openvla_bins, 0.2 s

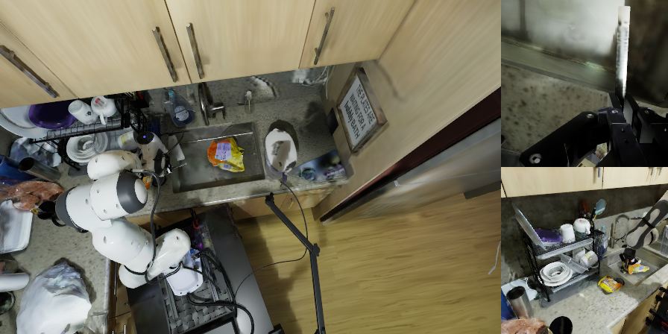R -424 9 1312, 0 38 93, 43 84 -34, 10. Camera 1464, 0 -37 -93

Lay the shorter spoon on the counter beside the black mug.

116 133 119 128 129 131 0
